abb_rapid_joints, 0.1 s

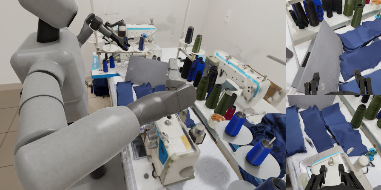R joints -61 108 56 -105 70 26 45, 426 -165 325, 24 70 -67, 93 -35 -4, 27. L joints 24 43 -56 -118 -15 60 -71, 361 425 310, 74 -33 -59, -39 -92 4, 72. Camera 194 -655 786, 19 74 -65, 97 -25 0
T_ROB_R: MoveAbsJ [-61.0,107.6,56.2,-105.1,69.7,25.5,44.6], vmax, fine, tool0;
T_ROB_R: g_MoveTo 26.6;
T_ROB_L: MoveAbsJ [23.8,42.6,-56.1,-118.2,-14.9,59.6,-70.7], vmax, fine, tool0;
T_ROB_L: g_MoveTo 72.4;

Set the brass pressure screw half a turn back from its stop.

Stop;
